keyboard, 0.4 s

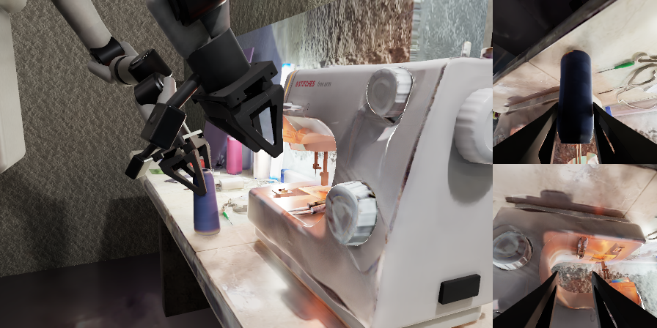R 22 65 438, 47 84 27, -49 -1 87, 39. L -75 168 635, 51 85 -10, 20 -1 98, 38. Camera 256, 0 20 98, 100 0 0

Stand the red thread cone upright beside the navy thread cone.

L> r1 s1 z19
